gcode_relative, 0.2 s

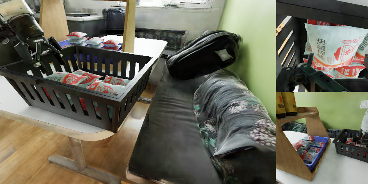R 425 -1 123, 22 -43 -87, 87 50 -3, 87. Camera 248 -528 323, 67 54 -51, 65 -76 4

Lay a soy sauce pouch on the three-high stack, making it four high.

G91 G1 X2.0 Y-5.3 Z-15.1 A0.0 B0.0 C0.0 S87.5
